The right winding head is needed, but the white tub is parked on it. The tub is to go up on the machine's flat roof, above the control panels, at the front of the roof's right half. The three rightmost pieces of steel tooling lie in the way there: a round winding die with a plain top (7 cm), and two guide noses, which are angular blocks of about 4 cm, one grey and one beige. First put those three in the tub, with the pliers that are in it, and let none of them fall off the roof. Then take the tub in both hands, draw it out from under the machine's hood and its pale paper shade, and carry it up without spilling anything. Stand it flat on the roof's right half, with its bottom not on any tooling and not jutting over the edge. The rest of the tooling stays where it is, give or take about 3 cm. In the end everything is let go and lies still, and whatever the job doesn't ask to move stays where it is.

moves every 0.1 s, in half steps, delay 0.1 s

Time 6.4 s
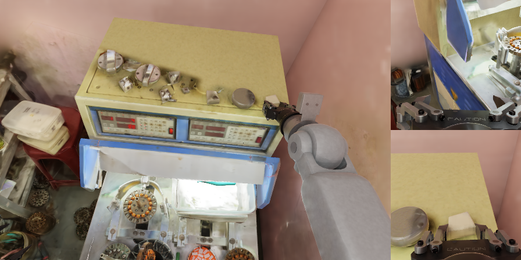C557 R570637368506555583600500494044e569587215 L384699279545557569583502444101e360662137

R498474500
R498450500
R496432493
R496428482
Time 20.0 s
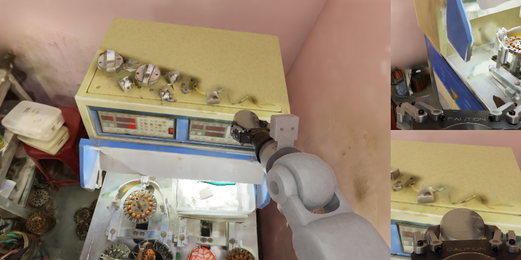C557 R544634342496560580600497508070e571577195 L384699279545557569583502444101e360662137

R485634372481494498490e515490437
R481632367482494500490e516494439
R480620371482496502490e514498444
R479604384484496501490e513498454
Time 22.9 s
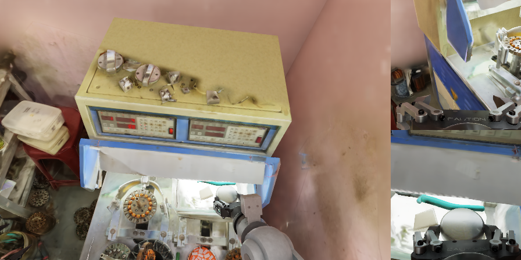C557 R539687309492578562599500512070e578580192 L384699279545557569583502444101e360662137

R499498506500500500514e511510504
R497496505500500500513
R499506496498500498505
R499508496
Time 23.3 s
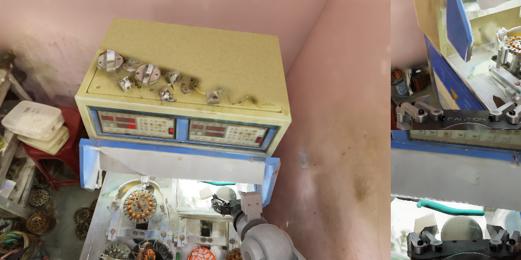C557 R539686310493577563599499512083e578581193 L384699279545557569583502444101e360662137

R499508496
R499506496
R499482486502500502500
R499460476506500501500
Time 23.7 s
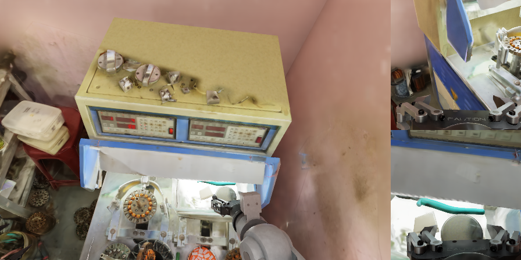C557 R538686310493578563599499512083e579581192 L384699279545557569583502444101e360662137

R500448469508500500500
R501452467508500500500e526504439
R501458469506500501485e527508445
R496460472504498501485
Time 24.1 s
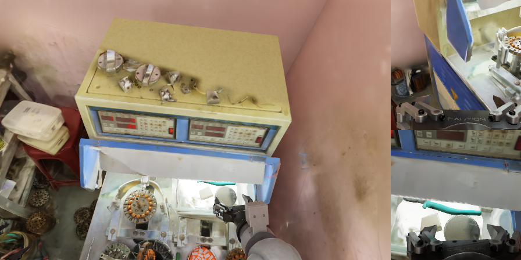C557 R539677304493574567599499512082e582580182 L384699279545557569583502444101e360662137

R497474484502498502489
R499490494
hold
hold
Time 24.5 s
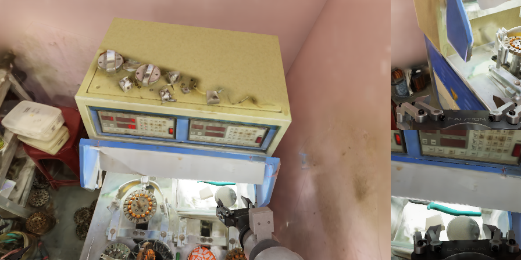C557 R538673302492573568599499513069e583581178 L384699279545557569583502444101e360662137

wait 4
R502496510e495498505
R508478535503502497500e488494519
R514452573507504496500e477488536
R510426604511504496500e468486552
R505404628516504497500e461486564
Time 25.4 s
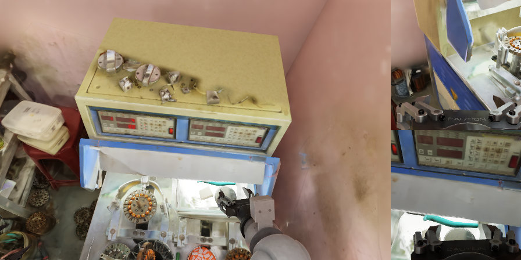C557 R540665313494571570599497511069e579579184 L384699279545557569583502444101e360662137

R492392641516504499500e453488574
R478386644516502501500e450494580
R461382639519500502500e448500581
R452388627517500504500e449504577
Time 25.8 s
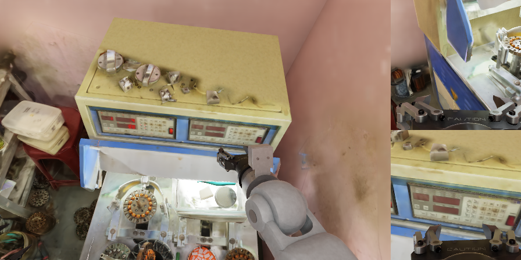C557 R536644340495563578599496509069e570578197 L384699279545557569583502444101e360662137

R442400611516498507500e450508570
R446416591514496507500e458510560
R457438567511496506500e467510546
R472462541507498503500e480508529
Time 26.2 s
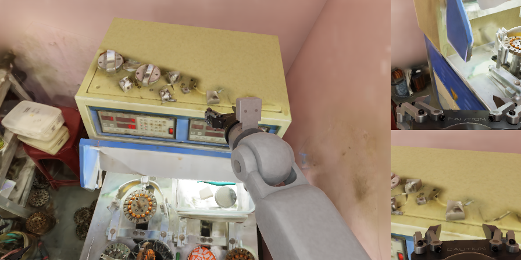C557 R526628358491555583599499512069e562579208 L384699279545557569583502444101e360662137

R485484517e491504514
R495494505
hold
hold
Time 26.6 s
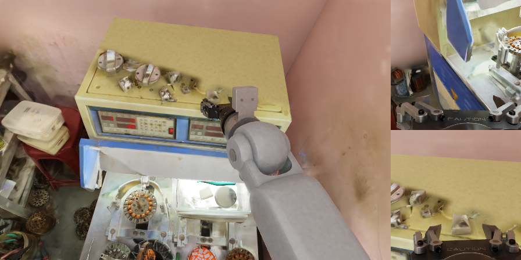C557 R524626360490555583599499512069e560580212 L384699279545557569583502444101e360662137

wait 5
R498518517
R495536534
R494548540
R496544540e516544548
R500528527e524540536
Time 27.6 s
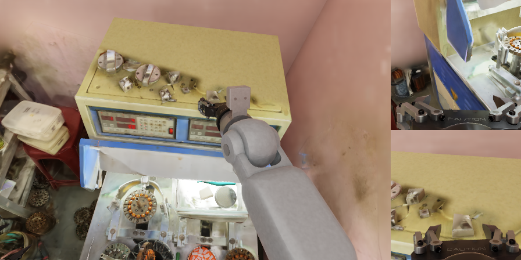C557 R523633367491554583599498512069e560584217 L384699279545557569583502444101e360662137

R497516513
R498504511
R501506512
R498510509e511518512
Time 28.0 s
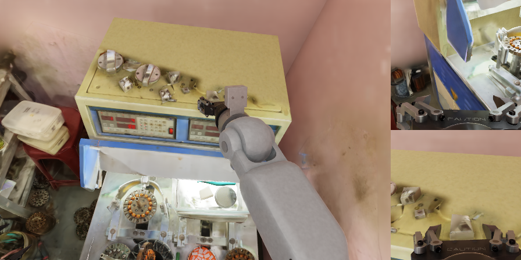C557 R523636370491555583599499512069e562588222 L384699279545557569583502444101e360662137

R499506506e515518511
R500502502500500502460
R502500502500502502460
R502498500500502500460
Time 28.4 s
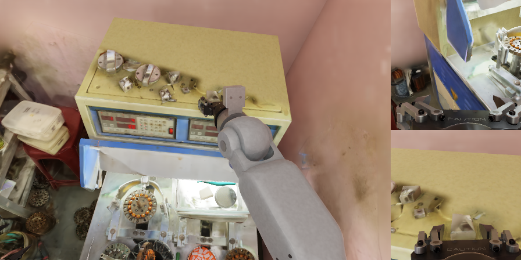C557 R523636370491554583599499512040e563590223 L384699279545557569583502444101e360662137

R500500500500500500460
R498500500500500500463
R498500498500500500463
R500500500500500500463
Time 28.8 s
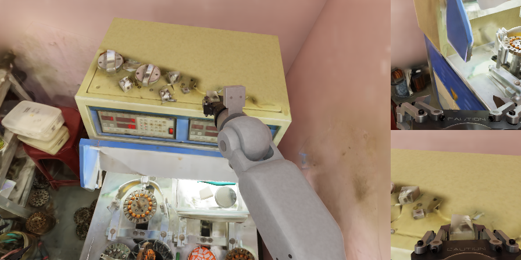C557 R523636370491554583599499511038e563590223 L384699279545557569583502444101e360662137

R500476500
R500454498
R497436488
R497432476
R498444464
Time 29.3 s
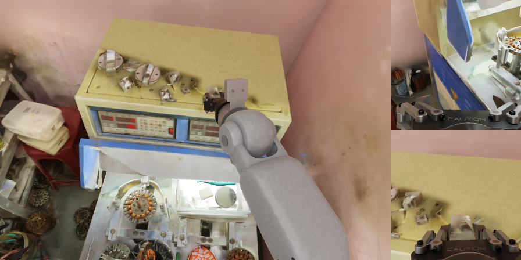C557 R522628368491555583599499511038e563587220 L384699279545557569583502444101e360662137

R499456455
R495462450
R493460450
R496466462e520490471
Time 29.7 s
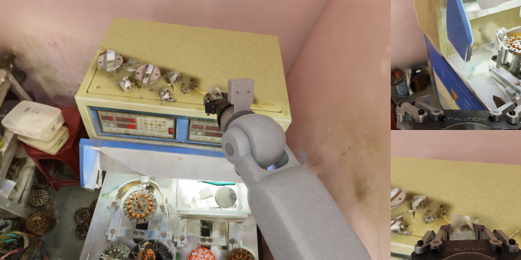C557 R522621359491555583599499511038e565583214 L384699279545557569583502444101e360662137

R496474474e516496480
R497488486
R499492494
R500492498
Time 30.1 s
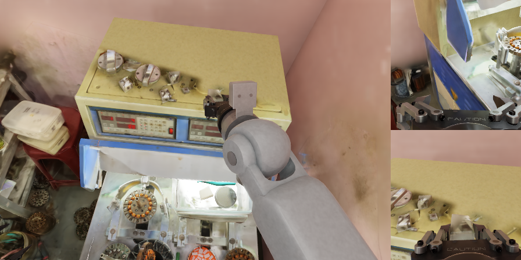C557 R521619355491555583599499511038e567582210 L384699279545557569583502444101e360662137

R502492500
R502492500
R502492500
R500494500
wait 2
